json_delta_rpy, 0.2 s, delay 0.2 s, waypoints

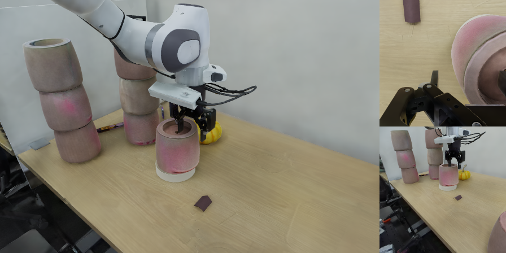R 569 -15 155, 0 0 -100, 0 100 0, 76. Camera 76 -368 556, 69 50 -52, 59 -81 0

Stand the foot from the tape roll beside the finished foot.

{"arm": {"position": {"x": -1.9, "y": 0.2, "z": 1.8}, "rotation": {"roll": 0.0, "pitch": -0.1, "yaw": 0.0}, "grip": 0.86}}
